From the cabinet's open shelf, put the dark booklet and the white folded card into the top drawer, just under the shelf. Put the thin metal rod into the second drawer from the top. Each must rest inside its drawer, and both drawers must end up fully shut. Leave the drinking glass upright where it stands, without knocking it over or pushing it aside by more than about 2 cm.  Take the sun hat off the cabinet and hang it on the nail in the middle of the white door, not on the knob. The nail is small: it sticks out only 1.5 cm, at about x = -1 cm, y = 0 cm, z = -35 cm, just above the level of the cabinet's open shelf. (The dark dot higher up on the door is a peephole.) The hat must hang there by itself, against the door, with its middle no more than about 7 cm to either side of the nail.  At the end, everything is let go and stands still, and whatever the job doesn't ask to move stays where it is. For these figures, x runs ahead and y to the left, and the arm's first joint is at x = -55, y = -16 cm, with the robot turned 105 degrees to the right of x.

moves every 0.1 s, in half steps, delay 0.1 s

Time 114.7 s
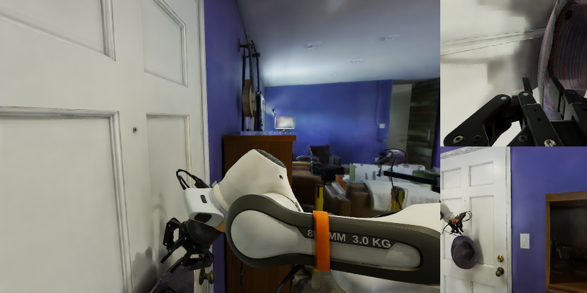C508 R469584365435575516572567480026e617554307

R551466490496508500500
R537480493496508500500
R528490496496508500500
R522494498496506500500
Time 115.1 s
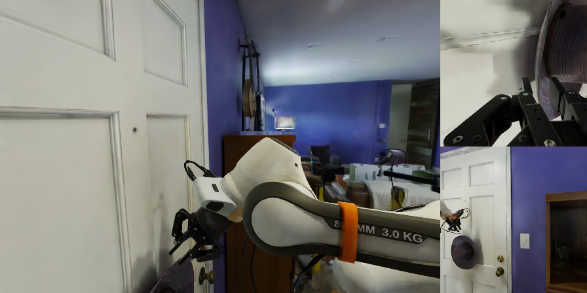C508 R473580364435574516571567479026e622556307

R520496498496506500500
R518496496496506498500
R518494496496506500500
R516494495
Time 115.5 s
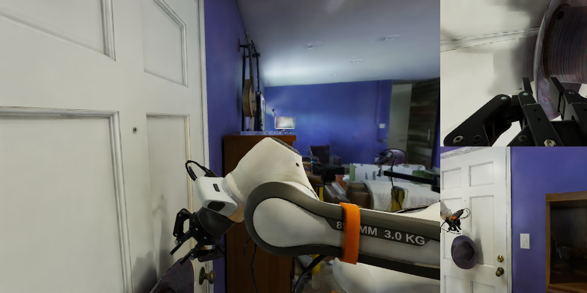C508 R474580364436575517571566478026e622558306

R512494497
R508498499
hold
hold
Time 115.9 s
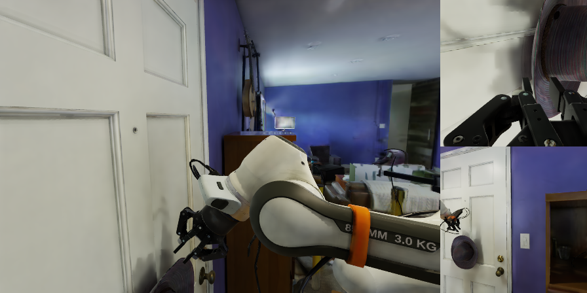C508 R475579363435574518570567476026e623561306

hold
R496502500
R496502500
R496502500
R496502500
R496502500
R496502498
R496500498
R496500498
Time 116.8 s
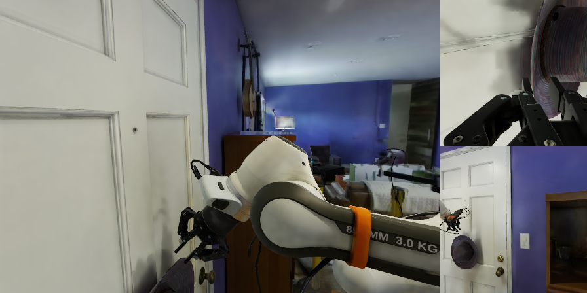C508 R476579364436574518570567476026e623561305

R496500498
R496498498
R496496498
R496496500
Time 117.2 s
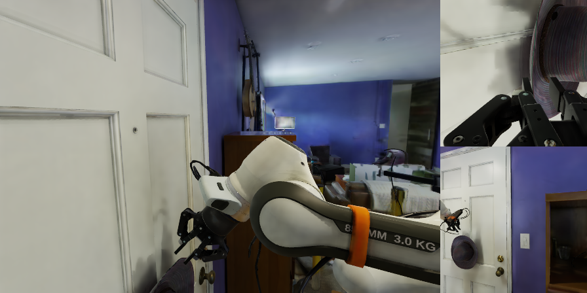C508 R476580363436575517571566476026e623560306

R496496500
R496496500
R496496500
R496496500
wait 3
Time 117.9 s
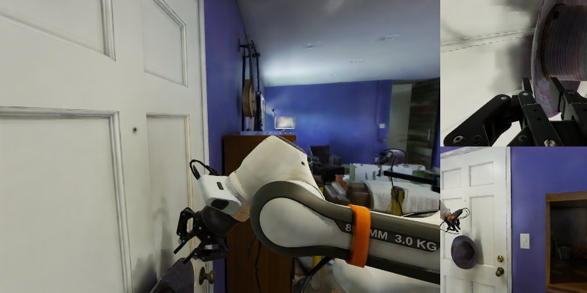C508 R475579363435574517570567476026e623560306

hold
hold
hold
hold
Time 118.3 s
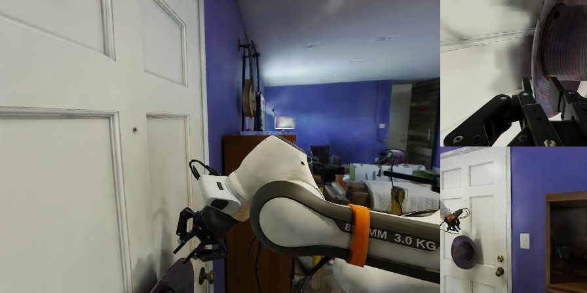C508 R475579363435574517571567476026e623560306

done
